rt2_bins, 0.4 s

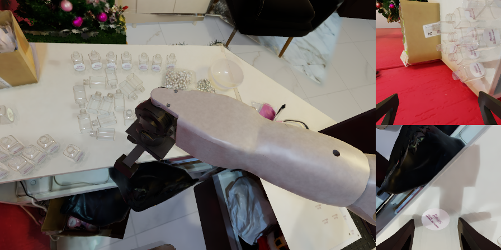R 491 -134 13, 0 0 -100, 75 66 0, 47. L 444 239 114, 93 0 -37, -37 -1 -93, 89. Camera 330 -54 551, 34 -33 -88, -25 -94 25

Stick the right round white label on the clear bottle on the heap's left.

0 127 131 125 128 128 128 120 128 128 128 128 128 128 2
